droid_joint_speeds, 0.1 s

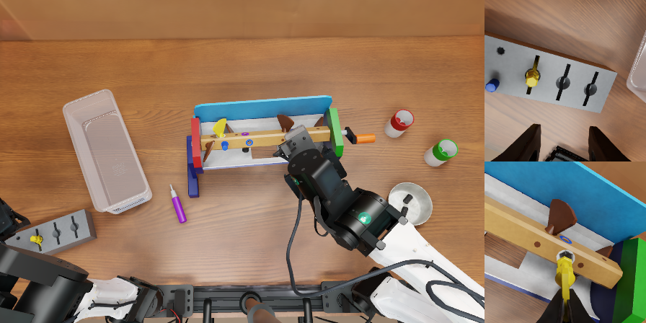R joints 43 64 54 -38 28 -2, 283 -97 240, 77 7 -64, 39 -84 37, 3. L joints 65 96 84 -78 11 27, 157 508 176, 16 -9 -98, 58 -80 17, 33. Camera 29 40 917, 33 -1 -94, -2 -100 1

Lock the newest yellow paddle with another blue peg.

[-0.01, 0.01, 0.02, 0.00, -0.01, -0.02, 1.00, 0.18, 0.27, -0.26, 0.45, -0.30, 0.29, 0.67]
